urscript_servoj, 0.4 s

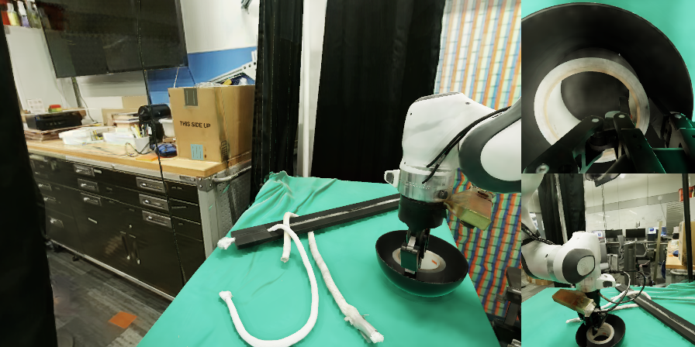R joints -1 0 8 -154 4 153 7, 409 55 48, -2 2 -100, 8 100 2, 21. Camera 377 611 423, 56 -77 -30, -82 -57 -4
servoj([-0.0135, 0.0011, 0.1387, -2.6832, 0.0785, 2.6741, 0.1262])
rq_move(190)

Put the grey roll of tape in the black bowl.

servoj([-0.0135, -0.0084, 0.1392, -2.7056, 0.0407, 2.7080, 0.1596])
rq_move(169)
